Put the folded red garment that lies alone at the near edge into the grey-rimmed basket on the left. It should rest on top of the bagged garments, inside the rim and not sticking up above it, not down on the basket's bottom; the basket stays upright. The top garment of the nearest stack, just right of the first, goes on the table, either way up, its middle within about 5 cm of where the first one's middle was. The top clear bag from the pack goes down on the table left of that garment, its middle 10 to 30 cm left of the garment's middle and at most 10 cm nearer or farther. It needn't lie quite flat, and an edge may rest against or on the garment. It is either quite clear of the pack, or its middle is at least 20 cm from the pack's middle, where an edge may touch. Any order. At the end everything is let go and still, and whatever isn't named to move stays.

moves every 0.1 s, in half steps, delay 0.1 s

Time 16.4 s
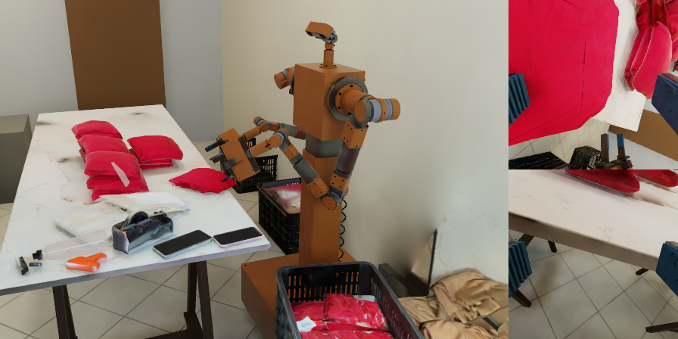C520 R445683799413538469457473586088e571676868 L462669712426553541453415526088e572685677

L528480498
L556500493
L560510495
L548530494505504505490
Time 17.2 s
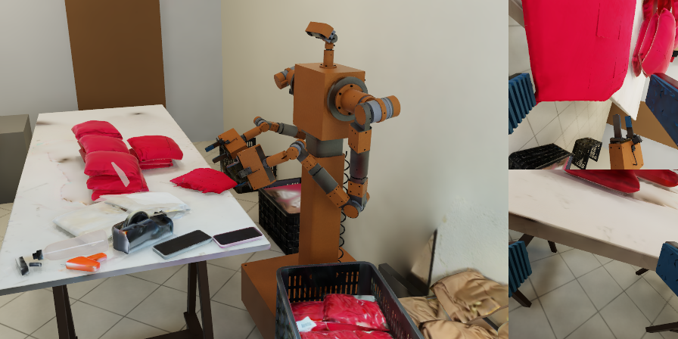C520 R445683799413538469457473586088e571676868 L475673711424540550465409521074e593691667

L507556495504508510500
L489530508500504500495
L469512521500502500495
L467506521
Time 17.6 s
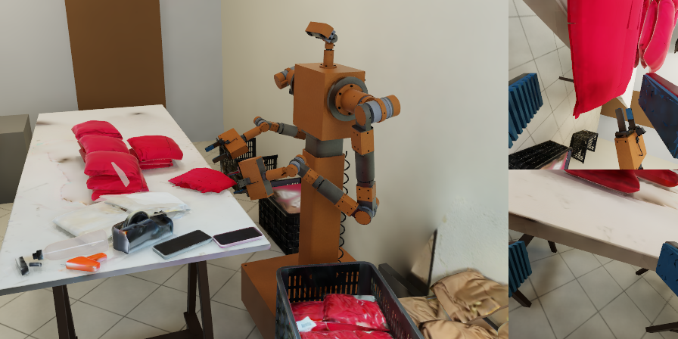C520 R445683799413538469457473586088e571676868 L475683712425538554469408521068e599692659

L475504518
L480504513
L483502511
L491486506500500500463
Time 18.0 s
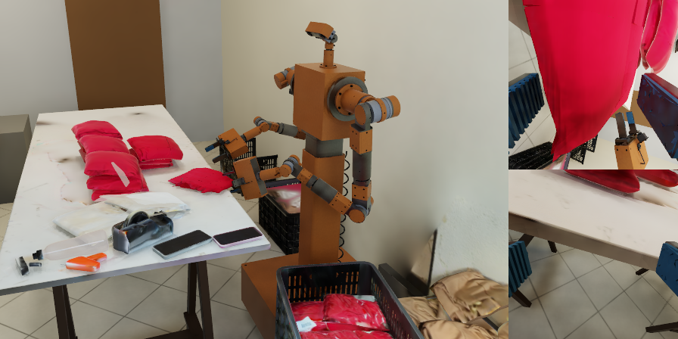C520 R445683799413538469457473586088e571676868 L470684716425538554469408521067e595692662

L498470500500500500463
L500478500500500502460
L498492500500500502460
L500498500500500500469
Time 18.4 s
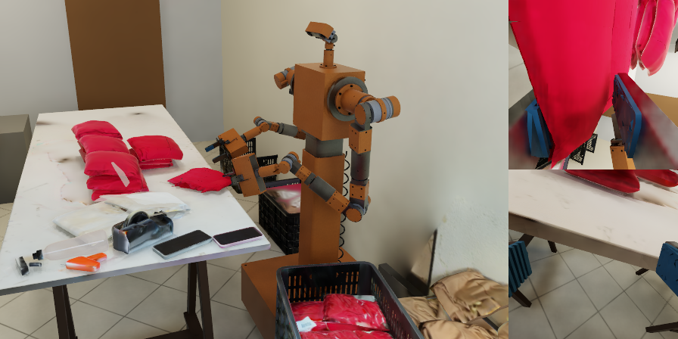C520 R445683799413538469457473586088e571676868 L469681716425538554469407521020e592692663

L500500500500500500481
L498500500500500500483
L500500500500500500483
L500500500500500500483
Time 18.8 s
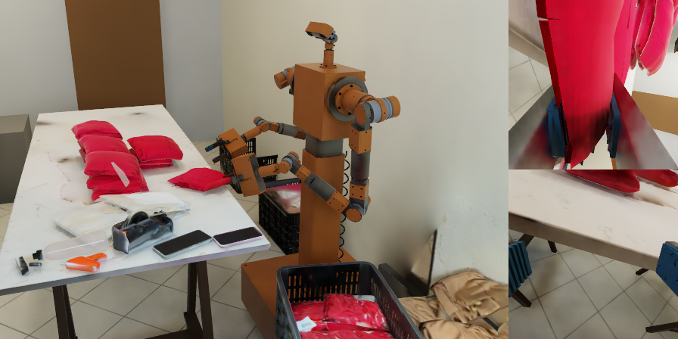C520 R445683799413538469457473586088e571676868 L469681716425538554469407521018e591691663

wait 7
L498496498496502503490e496500499
L492488499489506506490e478498489
L486478498479514509490e456496475
L479466493468522515490e433490460
L474456488459526521490e415482449
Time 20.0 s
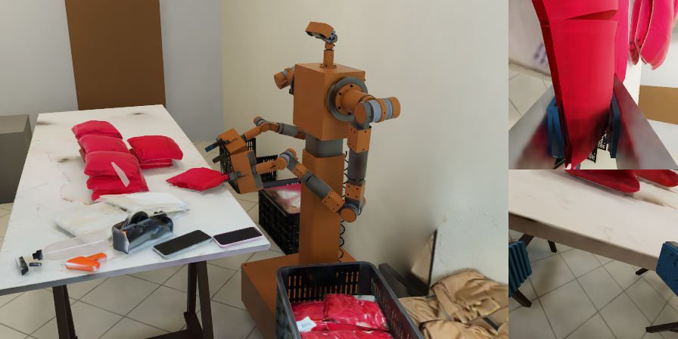C520 R445683799413538469457473586088e571676868 L467678716427541555476410535018e584690660

L471448482451530524490e402472441
L470440474444534527490e388460435
L470432464436536530490e382444430
L472426454430538531490e377428426
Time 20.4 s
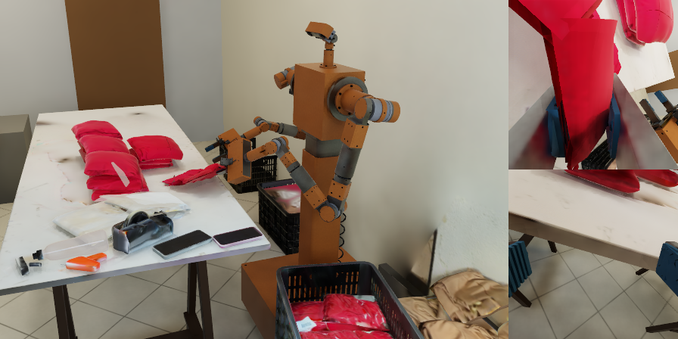C520 R445683799413538469457473586088e571676868 L461666710434552553509435575018e560681645

L475422443426540530490e377412426
L477414433421538529490e383396427
L482408424421536529490e392384430
L485402417421534527490e407376434
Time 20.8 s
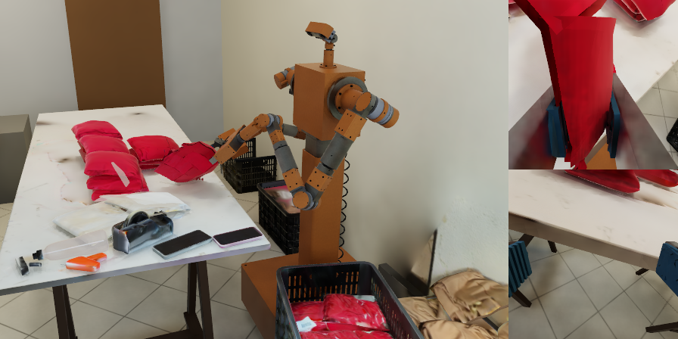C520 R445683799413538469457473586088e571676868 L457649696436567538544492589018e536660630

L490400410422530520490e420368440
L496398410426526518490e433368448
L502398411430522515490e450376455
L508402420437518512490e462384463
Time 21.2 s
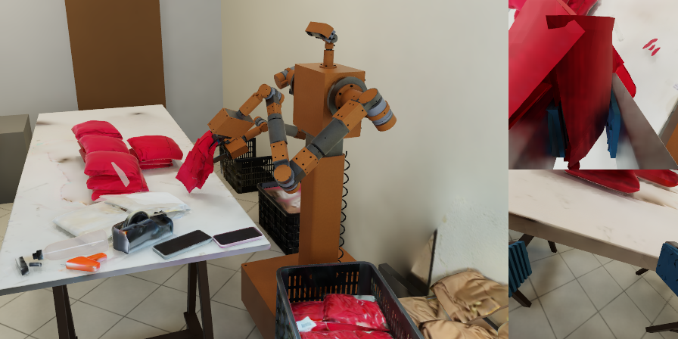C520 R445683799413538469457473586088e571676868 L457632679433573514559540570018e522637619

L511412427447514508490e475398470
L511426442458510505490e484416476
L510444458470506503490e491438483
L506466477482502503490e496464490
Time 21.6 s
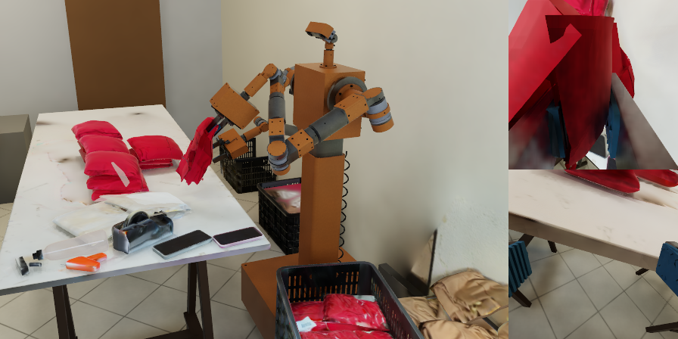C520 R445683799413538469457473586088e571676868 L459615664430571494562564544018e516618613

L501488492494500503490e499488496
L500498500
hold
hold
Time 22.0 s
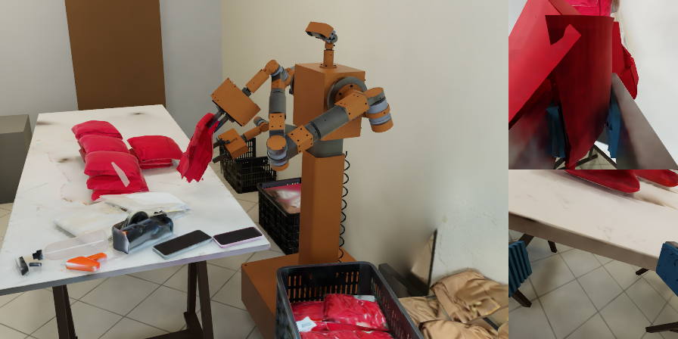C520 R445683799413538469457473586088e571676868 L460612662429570491562568540018e516614612

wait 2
L504500499500502498490e501498496
L512502498503506495490e506496487
L524502496507510491490e512496476
L537502492508512489490e515492469
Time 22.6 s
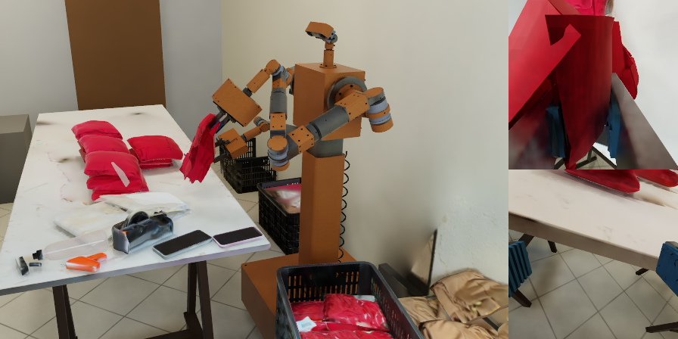C520 R445683799413538469457473586088e571676868 L463613662432574496567563539018e517613609

L549500492508514489490e520490462
L562498492510518486490e525488456
L570496493510520486490e529486453
L578494494508522489490e533486452
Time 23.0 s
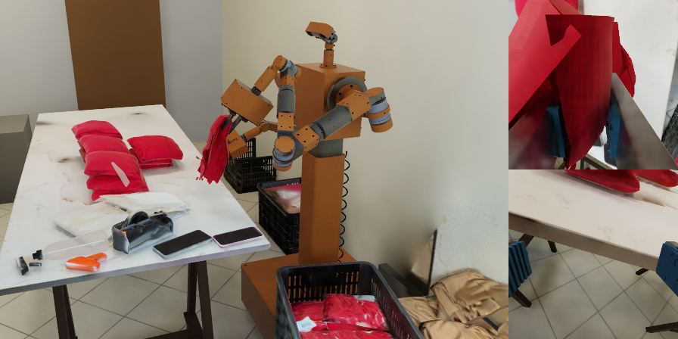C520 R445683799413538469457473586088e571676868 L477613661441580511578553532018e522611601

L584492493508522489490e535486452
L584492493506520489490e533486454
L582494493505520491490e534486458
L576498492503518493490e531490465
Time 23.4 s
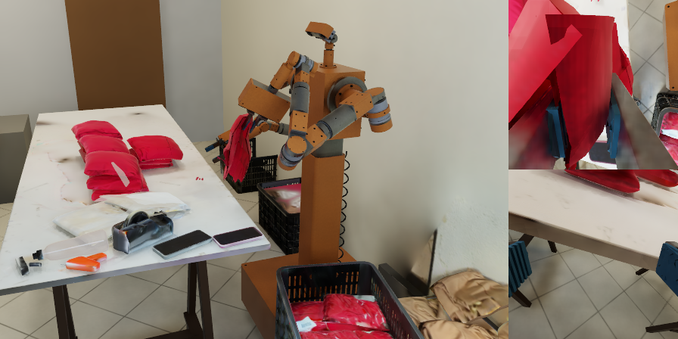C520 R445683799413538469457473586088e571676868 L493612661451584523587545522018e528608592

L562498492501514494490e526490472
L546498495499510496490e519490479
L526498496500506500490e512496488
L510500498e505500495
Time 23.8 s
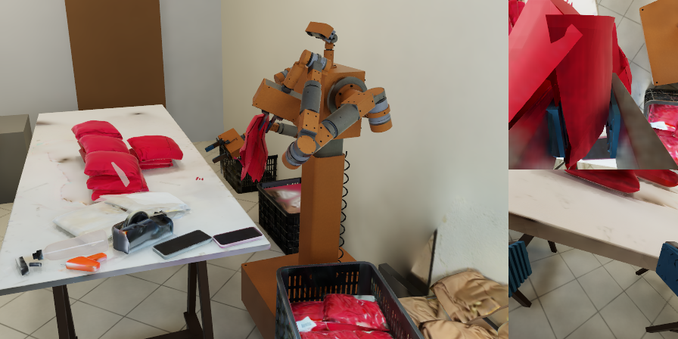C520 R445683799413538469457473586088e571676868 L506612659457586528590541513018e533606587

hold
hold
hold
hold
